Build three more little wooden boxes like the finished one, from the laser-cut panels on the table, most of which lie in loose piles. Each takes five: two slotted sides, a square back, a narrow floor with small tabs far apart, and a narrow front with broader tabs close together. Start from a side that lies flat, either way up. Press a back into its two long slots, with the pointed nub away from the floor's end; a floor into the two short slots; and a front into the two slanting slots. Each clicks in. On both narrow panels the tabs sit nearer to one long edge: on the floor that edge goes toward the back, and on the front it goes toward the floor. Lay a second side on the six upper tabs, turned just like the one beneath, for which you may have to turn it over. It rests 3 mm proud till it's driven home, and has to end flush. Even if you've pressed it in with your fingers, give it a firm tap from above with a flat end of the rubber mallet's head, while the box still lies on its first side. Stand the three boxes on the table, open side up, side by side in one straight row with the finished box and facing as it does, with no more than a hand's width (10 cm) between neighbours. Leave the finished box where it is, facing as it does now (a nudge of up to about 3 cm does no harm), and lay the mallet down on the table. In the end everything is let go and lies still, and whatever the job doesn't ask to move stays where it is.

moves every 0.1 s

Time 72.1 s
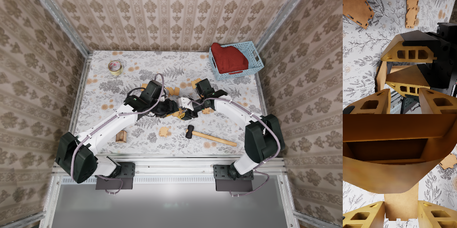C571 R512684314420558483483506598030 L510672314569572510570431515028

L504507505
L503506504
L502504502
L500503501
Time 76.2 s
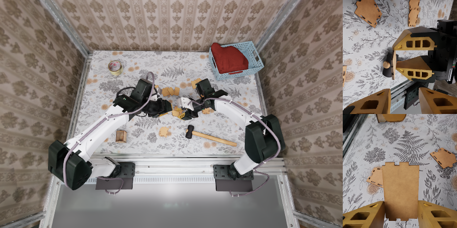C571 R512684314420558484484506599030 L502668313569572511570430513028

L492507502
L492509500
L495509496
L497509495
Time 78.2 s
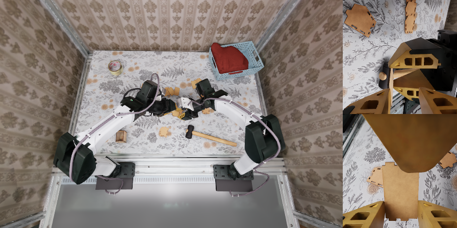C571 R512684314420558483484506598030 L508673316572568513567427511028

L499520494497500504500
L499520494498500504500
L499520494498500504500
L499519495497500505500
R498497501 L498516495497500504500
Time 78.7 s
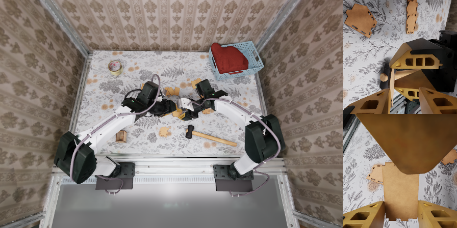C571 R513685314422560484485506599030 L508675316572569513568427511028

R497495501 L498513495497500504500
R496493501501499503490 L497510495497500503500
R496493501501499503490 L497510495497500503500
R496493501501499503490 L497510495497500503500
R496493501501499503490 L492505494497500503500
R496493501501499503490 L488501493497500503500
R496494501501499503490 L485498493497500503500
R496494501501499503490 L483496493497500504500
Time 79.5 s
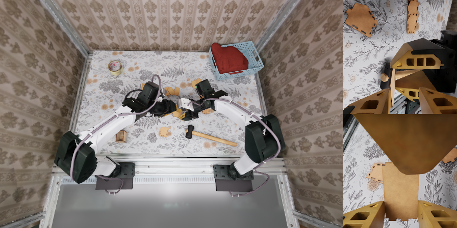C571 R513685314422561484485507599030 L508675316571569513568427511028

R496494501 L485496492497501503500
R497496502 L487497493498501503500
R501501503 L490494496
R506511500499502494490 L492492499
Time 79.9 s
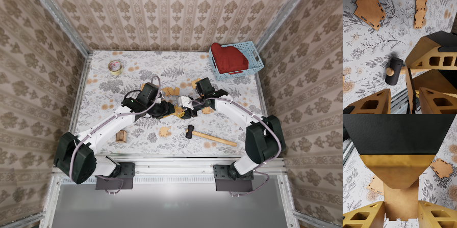C571 R510680314417554483482503598030 L506677313569572510571430514028

R507515499498503493490 L493491501
R507514499498503493490 L494490501
R507514499498503493490 L495490502
R506513499498502494490 L497489501
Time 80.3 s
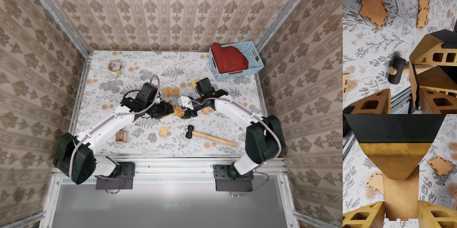C571 R511681315418556484483502598030 L504677313568573510571431514028

R505511497497502495490 L499490501502500498500
R504509497497501497490 L500493501
R503507497497501498490 L501496501
R501504498 L502498501
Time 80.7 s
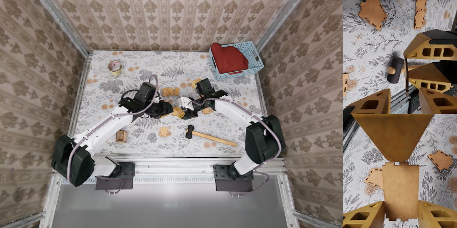C571 R512683315420558485484503599030 L504675314569572511571431513028

R501502498 L502498501
L502498501
L502498501
L502497501
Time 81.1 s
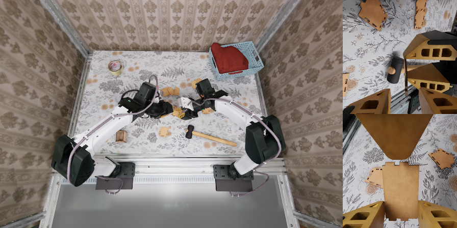C571 R512683314420558485484504599030 L504675313569572511571431513028

L502498501
L502498501
L502498501
L501498501
hold
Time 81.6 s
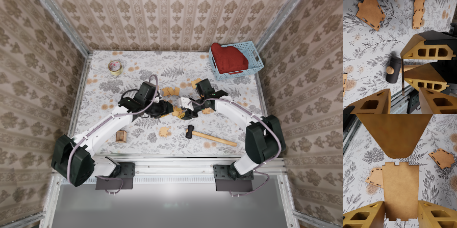C571 R512683314420558485484504599030 L504674314569571511570430512028

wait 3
L502502501
L504504502501499500500
L505506502
L507509502
L507511502
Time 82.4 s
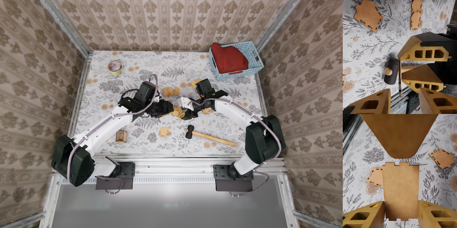C571 R512683314420558485484505599030 L505674314570570512569429512028

L507514501
L507517499499500502500
L506518498
L505518497498500503500
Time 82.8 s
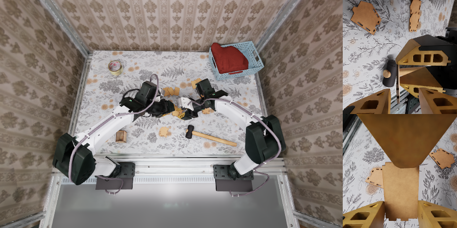C571 R512683314420558485484505599030 L506675315571570512569428512028

L504516497
L504514497
L503513497
L503513497
L503513497
L503513497
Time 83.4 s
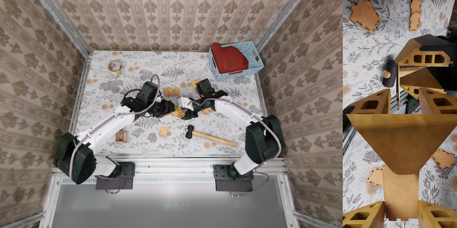C571 R512683314420558485484505599030 L507675315571570511569429512028

L501513498
L499511499
L498508499
L499503500
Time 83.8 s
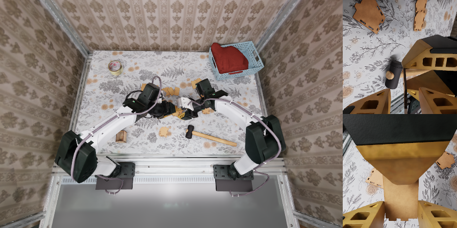C571 R512683314420558484484505599030 L507678315569571511570430513028

hold
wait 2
L501499498
L501499496
L501499496
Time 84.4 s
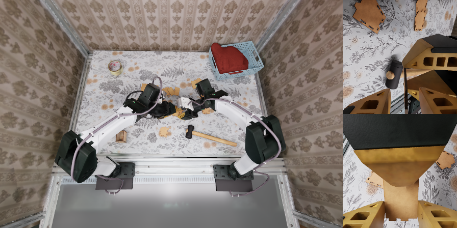C571 R512683314420558484484505599030 L507679314569572511571430513028

L500499497
L500497499500500499472
L500496500501500499472
L500496500501500499490
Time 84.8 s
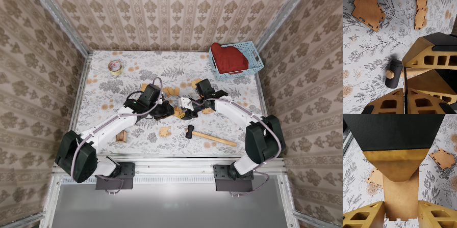C571 R512683314420558484484505599030 L508679314569572511570430513002

L499497500
L499497500
L499498500
R500500501500500500516 L499498500
R500500501500500500516 L499498500
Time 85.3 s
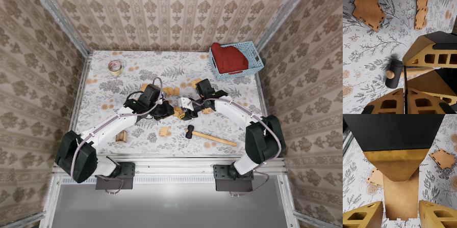C571 R512683314420558484484505599039 L507679314569572511571430513002

R500500501500500500512 L499497500
L500496500
L500496500
L500498500
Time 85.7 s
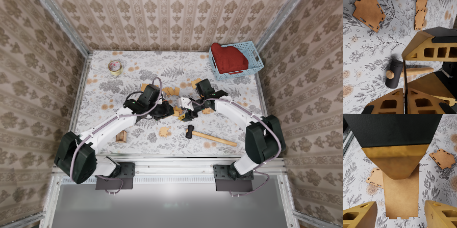C571 R512683314420558484484505599045 L507678314569572511570430513002

R506499501
R512498502
R520497503 L477512487495498519499
R528494506 L453524474490496538499
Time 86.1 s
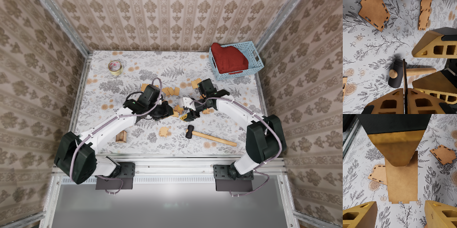C571 R516684314420558484485507599045 L505681312563577511575436516002

R534500516491508489500 L449522467491499547499
R537505526481516477500 L453514466494504548499
R532510543477523470500 L459511471496507544499
R529516551475529465500 L461513475497508542499
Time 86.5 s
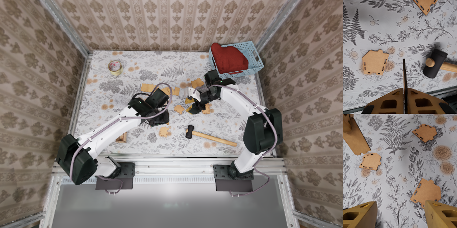C571 R524683326428568486502521598045 L496682304531595507594468515002

R528519551475534463500 L467518482497508536499
R529520550477538462500 L473519487498508530499
R532520547479541463500 L479519490498506522499
R533520545482543463500 L482518492497505516499
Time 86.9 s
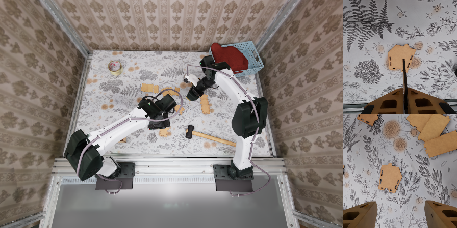C571 R528688345448585493542533585045 L492687300509599506599490510002

R534521540485545464500 L486516494497504512499
R536522537488546465500 L487518494497503510499
R537521533493545467500 L488519493496503510499
R535520532497543470500 L489518493496502509499
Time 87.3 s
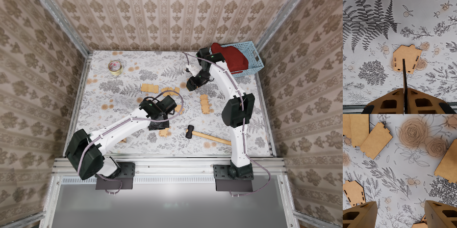C571 R534693358469595500577525559045 L490688299506600505599493509002

R531519526500537474500 L492515495497502507499
R526517524503533477500 L492514496497502507499
R521517515502524481500 L492512496497502507499
R516517510502517485500 L493511496497502507499
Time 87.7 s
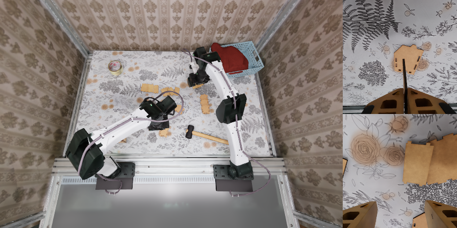C571 R540699366489599506595509530045 L490689299506600505599494509002

R513512504501511488500 L493511496497502507499
R511506503502507491500 L493511496497502507499
R509505503502504492500 L493509496498502506499
R508504502502502493500 L494505497498502504499
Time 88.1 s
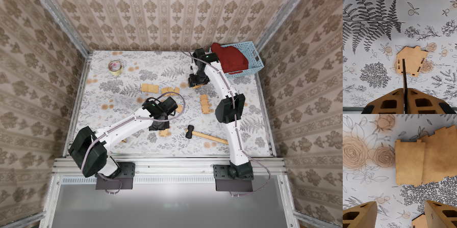C571 R541701366492600506597506524045 L490692299502600504600497508002

R507502504503501493500 L495502497499501503499
R507502504503501493500 L495501497
R505499505504501495500 L496501497
R504499505503501496500 L497501497
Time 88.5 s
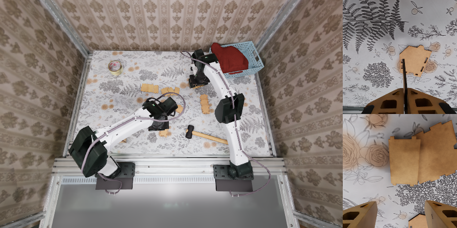C571 R543703366497600505597502523045 L489692299500600503600499507002

R503497504502500498500 L499501498
R501494505
R499495504
R499498502
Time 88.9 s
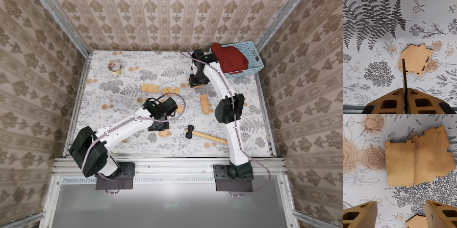C571 R543702367499600507597500523045 L488692298500600503600500507002

hold
hold
R498501515508500499500 L500503499
R496503526515500498500 L500506499
R497503525515500498500 L501506499
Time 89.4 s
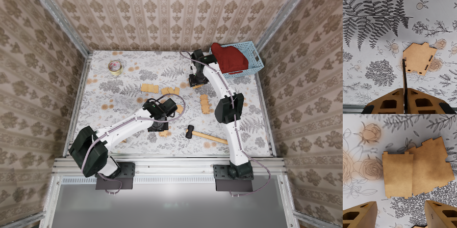C571 R543706370501599512597497523045 L487693297498600502600502507002

R497501519514500498500 L503506501
R496492517515500499500 L505507502
R498489511512500500500 L505507503502500497498
R498490506508500500500 L506506505502500497498
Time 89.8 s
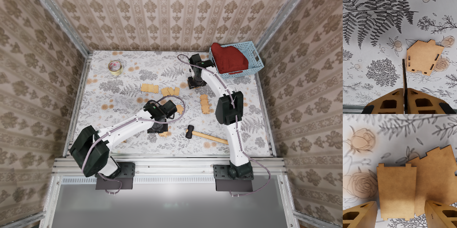C571 R543710371503598517597493523045 L486695296497600500600503506002

R499493502505500500500 L507505506502500497498
R500494500503500500500 L508503506503500496498
R500495499 L507504505503500496498
R500496499 L507504504502500497498
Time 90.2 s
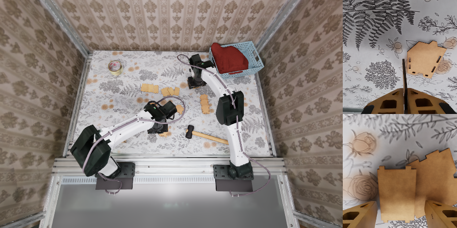C571 R543710372503598520597492523045 L486697296497600500600503506002

R500497499 L507503505503500497498
R500497499 L508504505503500496498
R500498499 L507504505503500496498
L507503505502500497498
